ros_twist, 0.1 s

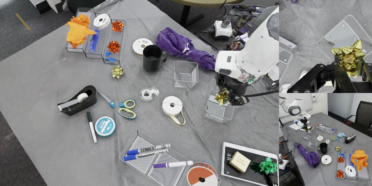R 466 19 131, -1 0 -100, 30 95 0, 32. Camera 902 52 777, -31 -34 -89, -74 67 0

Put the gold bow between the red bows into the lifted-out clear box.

twist: {linear: {x: -0.004, y: 0.009, z: -0.030}, angular: {x: 0.00, y: 0.00, z: 0.03}}
gripper: {position: 0.000}
